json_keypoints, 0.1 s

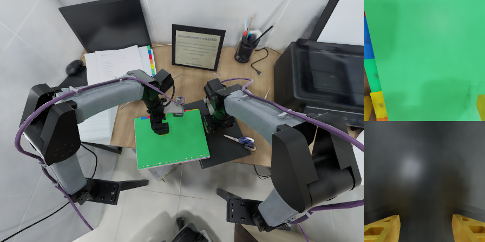R 305 -154 14, -3 -2 -100, 39 -92 1, 44. L 305 71 24, -17 -18 -97, -94 -26 22, 93. Camera 96 -63 628, 34 9 -94, 12 -99 -5
{"right": {"points": [308.8, -151.7, 134.2, 292.2, -124.5, 14.1, 317.1, -183.8, 14.5]}, "left": {"points": [325.7, 92.8, 139.9, 251.9, 56.3, 35.9, 358.4, 85.1, 11.6]}}

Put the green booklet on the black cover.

{"right": {"points": [308.3, -151.9, 170.2, 292.0, -124.8, 50.1, 316.8, -183.9, 50.5]}, "left": {"points": [333.5, 94.9, 168.0, 259.3, 55.4, 65.4, 365.6, 84.0, 39.8]}}
